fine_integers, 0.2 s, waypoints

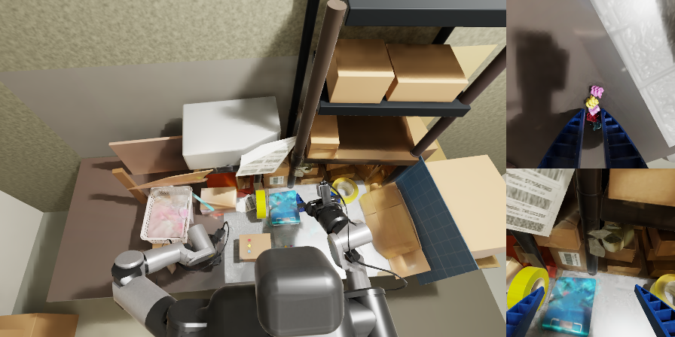R 442 -202 289, 82 16 -55, 18 -98 -3, 102. L 275 233 16, 0 0 -100, -52 -86 0, 19. Camera 12 51 1300, 49 -3 -87, -7 -100 -1
44191,-20239,28916,-26628,-2130,-14321,10220,27501,23309,1642,-30251,8421,21,1850

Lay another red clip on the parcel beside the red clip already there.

44191,-20240,28916,-26628,-2129,-14321,10220,27323,23353,1547,-30254,8473,39,1815
